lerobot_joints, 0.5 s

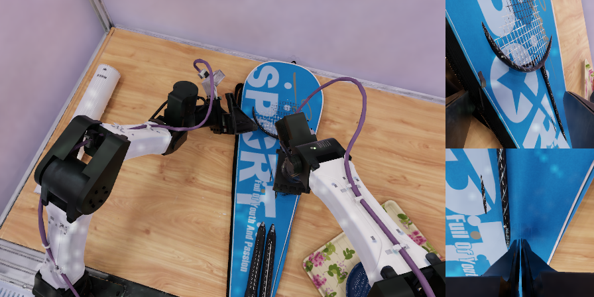R joints 31 121 94 -53 3 25, 353 -94 46, 18 3 -98, 9 -100 -1, 0. L joints -15 132 75 36 40 -44, 499 45 52, 54 -80 -28, -32 -49 81, 86. Camera 145 6 745, 36 10 -93, 28 -96 0
{"right_j1.pos": 30.5, "right_j2.pos": 120.7, "right_j3.pos": 93.9, "right_j4.pos": -53.4, "right_j5.pos": 3.4, "right_j6.pos": 24.5, "right_grip.pos": 0, "left_j1.pos": -15.2, "left_j2.pos": 132.3, "left_j3.pos": 75.2, "left_j4.pos": 36.2, "left_j5.pos": 39.7, "left_j6.pos": -43.6, "left_grip.pos": 99}

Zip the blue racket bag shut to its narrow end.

{"right_j1.pos": 30.2, "right_j2.pos": 121.9, "right_j3.pos": 93.3, "right_j4.pos": -53.4, "right_j5.pos": 3.4, "right_j6.pos": 23.7, "right_grip.pos": 0, "left_j1.pos": -18.2, "left_j2.pos": 127.2, "left_j3.pos": 63.9, "left_j4.pos": 43.8, "left_j5.pos": 40.1, "left_j6.pos": -44.5, "left_grip.pos": 99}
